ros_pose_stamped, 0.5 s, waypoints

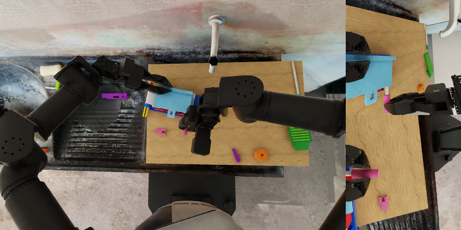R 324 15 91, -21 31 -93, 20 94 27, 16. L 476 80 116, -18 -85 -50, -98 21 -1, 10. Camera 281 -5 890, 12 9 -99, 1 -100 -9
right_pose: {position: {x: 0.3241, y: 0.0150, z: 0.0907}, orientation: {x: -0.083, y: -0.978, z: -0.147, w: 0.119}}
right_gripper: {position: 0.0164}
left_pose: {position: {x: 0.4756, y: 0.0797, z: 0.1159}, orientation: {x: 0.543, y: -0.675, z: 0.316, w: 0.386}}
left_gripper: {position: 0.0095}

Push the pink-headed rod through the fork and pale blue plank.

right_pose: {position: {x: 0.3354, y: 0.0127, z: 0.0904}, orientation: {x: -0.083, y: -0.979, z: -0.146, w: 0.119}}
right_gripper: {position: 0.0000}
left_pose: {position: {x: 0.4758, y: 0.0797, z: 0.1160}, orientation: {x: 0.543, y: -0.675, z: 0.316, w: 0.386}}
left_gripper: {position: 0.0000}
